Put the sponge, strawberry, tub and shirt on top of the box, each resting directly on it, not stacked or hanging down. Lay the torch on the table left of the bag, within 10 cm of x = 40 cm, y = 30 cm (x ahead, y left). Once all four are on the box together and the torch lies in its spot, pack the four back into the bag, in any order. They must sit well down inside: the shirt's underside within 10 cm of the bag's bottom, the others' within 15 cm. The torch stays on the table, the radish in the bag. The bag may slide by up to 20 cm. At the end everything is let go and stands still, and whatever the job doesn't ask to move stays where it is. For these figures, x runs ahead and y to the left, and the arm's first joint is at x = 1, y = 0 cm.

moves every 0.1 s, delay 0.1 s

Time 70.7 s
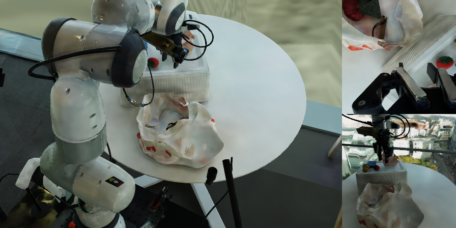C551 R504739498498600506424494565047e463629391

R493506471505521501500
R495504479505517500500
R495505474505519500500
R494505471505521500500
R495503480504517500500
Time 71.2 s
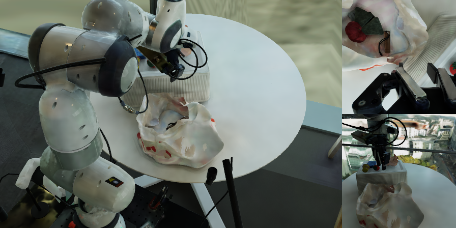C551 R502743486498600509440492580047e459626382

R496505477504519500500
R496507476505522500500
R497515475505523500500
R497522475505523500500
R498530484504517500500
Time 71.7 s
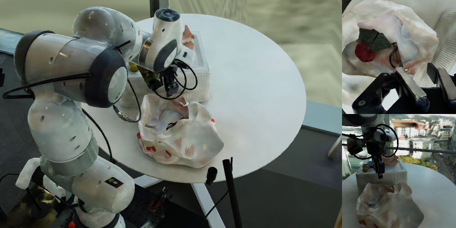C551 R500749474500599511462490592047e455625375

R499536493503510500500
R500537501503505499500
R502529508502503499500
R503527513502503500500
R504524517
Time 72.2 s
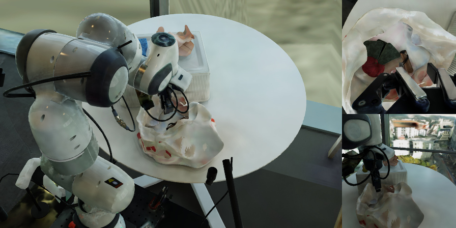C551 R499762466501599512471489595047e456625377

R504522519
R504520519
R503518518
R503514518
R503512518
